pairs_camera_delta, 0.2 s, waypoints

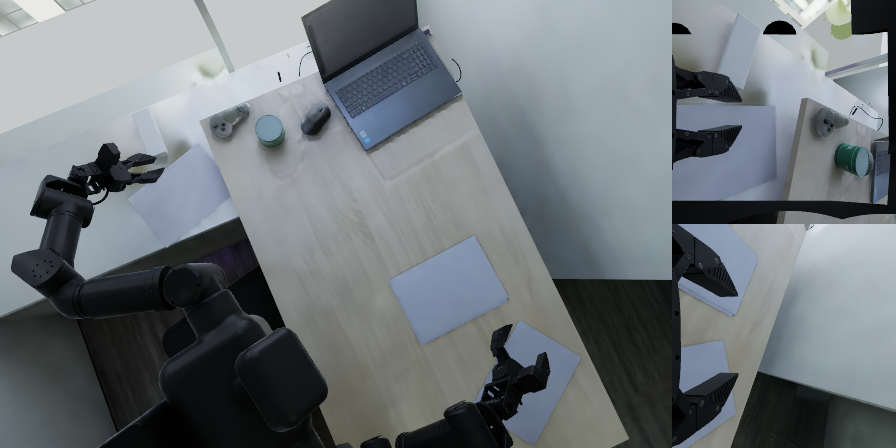R 514 300 1204, 52 -55 65, 76 64 -6, 108. L -556 -179 1382, 47 -29 83, 62 78 -9, 37. Camera 1375, 0 -11 -99

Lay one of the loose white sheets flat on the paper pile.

L: position x=-4 y=+1 z=+17 rotation rx=-0.4 ry=-0.5 rz=-0.4 grip=-5
